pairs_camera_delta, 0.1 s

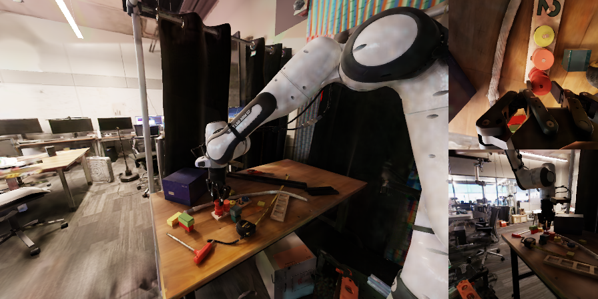R -27 227 665, 3 97 24, 67 16 -72, 36. Camera 457, -3 -97 -24

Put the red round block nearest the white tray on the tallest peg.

position x=+2 y=+0 z=-1 rotation rx=+0.0 ry=+0.0 rz=-0.1 grip=-36
